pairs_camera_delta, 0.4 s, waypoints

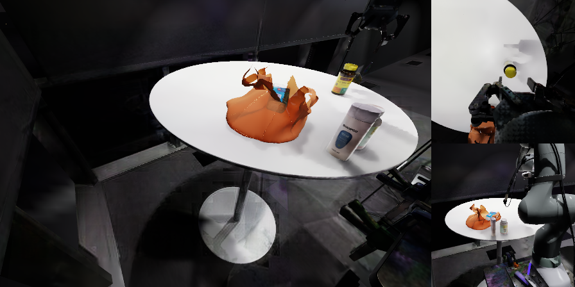R 491 -314 581, -6 79 61, 80 40 -45, 72. Camera 253, 4 -78 -62

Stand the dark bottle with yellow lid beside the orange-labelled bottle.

position x=-1 y=+8 z=+17 rotation rx=+1.4 ry=+1.8 rz=-0.2
